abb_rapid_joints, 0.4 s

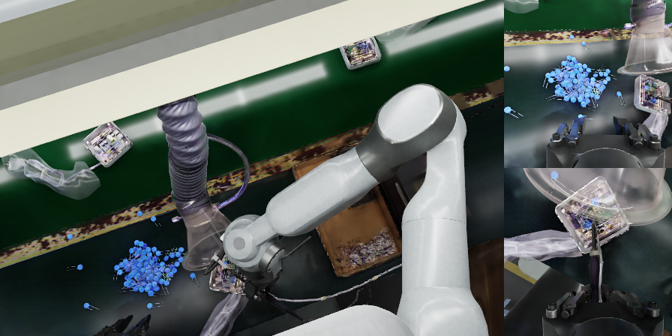R joints 25 64 -96 117 159 -25 54, 187 -52 77, -27 0 -96, 49 -86 -14, 16. L joints 77 11 15 -132 -88 1 -11, 230 220 122, 38 -43 -82, -31 -89 33, 44. Camera 126 2 1327, 27 -10 -96, -34 -94 0
T_ROB_R: MoveAbsJ [25.4,63.8,-95.6,116.6,159.4,-25.2,54.3], vmax, fine, tool0;
T_ROB_R: g_MoveTo 16.1;
T_ROB_L: MoveAbsJ [77.0,10.5,14.8,-132.4,-88.1,1.2,-11.2], vmax, fine, tool0;
T_ROB_L: g_MoveTo 44.3;

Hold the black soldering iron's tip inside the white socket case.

T_ROB_R: MoveAbsJ [29.3,59.1,-95.7,123.6,158.9,-21.4,56.2], vmax, fine, tool0;
T_ROB_R: g_MoveTo 0.0;
T_ROB_L: g_MoveTo 45.2;
